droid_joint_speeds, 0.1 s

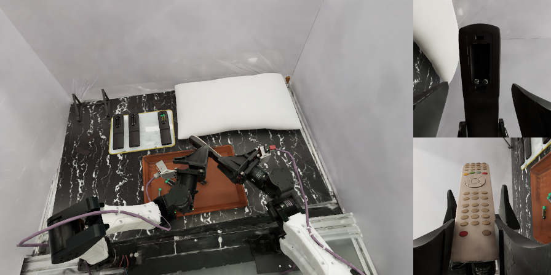R joints 16 40 15 24 -26 91, 234 -121 229, 73 68 -2, -3 0 -100, 48. L joints -69 96 43 58 -57 -86, 272 -59 228, 98 -20 5, -5 1 100, 82. Camera -83 -50 917, 52 -3 -85, -8 -100 -1

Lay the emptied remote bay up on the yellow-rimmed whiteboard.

[0.00, 0.00, 0.00, 0.00, 0.00, 0.00, 0.93, 0.00, 0.02, 0.01, 0.01, 0.00, 0.00, 0.08]
